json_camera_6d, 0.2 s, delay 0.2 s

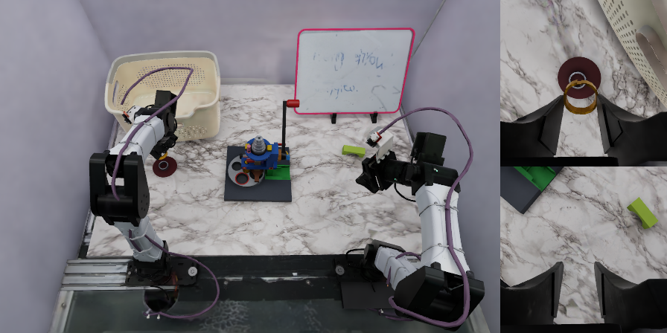R 327 24 867, -49 -16 86, 76 -56 32, 42. L -297 -52 990, -48 17 86, 51 -74 43, 44. Camera 940, 1 -49 -87
{"right": {"position": [0.327, 0.024, 0.867], "rotation": [-0.433, -0.809, -0.397, 0.759, -0.565, 0.325], "gripper": 0.042}, "left": {"position": [-0.297, -0.052, 0.990], "rotation": [-0.713, -0.646, -0.272, 0.511, -0.744, 0.430], "gripper": 0.044}}

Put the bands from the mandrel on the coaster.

{"right": {"position": [0.327, 0.024, 0.867], "rotation": [-0.432, -0.810, -0.397, 0.759, -0.565, 0.325], "gripper": 0.042}, "left": {"position": [-0.305, -0.029, 1.018], "rotation": [-0.749, -0.599, -0.282, 0.455, -0.775, 0.439], "gripper": 0.041}}
